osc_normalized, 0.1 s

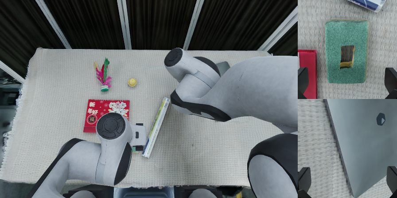R 480 -280 106, -1 -54 -84, 3 -84 54, 85. L 256 74 102, 1 2 -100, -100 0 -1, 85. Camera 156 -15 849, 37 -2 -93, -2 -100 1

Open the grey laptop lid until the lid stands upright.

[0.013, -0.015, -0.006, -0.033, -0.003, 0.035, -1.00, -0.008, 0.045, 0.017, 0.008, 0.008, 0.006, -1.00]
